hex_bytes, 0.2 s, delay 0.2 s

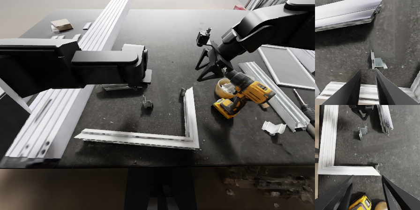R 158 268 291, -49 87 4, 7 0 100, 58. L -79 361 291, -6 100 5, 100 6 -5, 29. Base. Camera 481, 0 87 50, 100 0 0

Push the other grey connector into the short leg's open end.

8008008008008008006767BF81382D7DA7907BFB31800800800
